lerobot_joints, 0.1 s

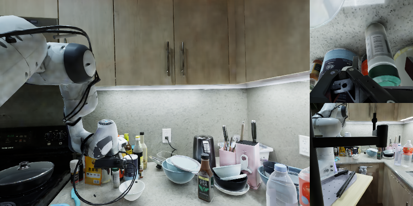R joints 20 44 1 -106 21 177 -23, 695 237 86, 40 18 -90, -41 91 0, 69. Camera -2 -307 477, 92 39 0, 39 -92 -2
{"j1.pos": 19.8, "j2.pos": 44.0, "j3.pos": 1.2, "j4.pos": -105.9, "j5.pos": 20.9, "j6.pos": 177.0, "j7.pos": -23.1, "grip.pos": 79}

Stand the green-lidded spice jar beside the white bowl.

{"j1.pos": 19.4, "j2.pos": 45.2, "j3.pos": 1.6, "j4.pos": -104.8, "j5.pos": 20.7, "j6.pos": 177.7, "j7.pos": -23.2, "grip.pos": 31}
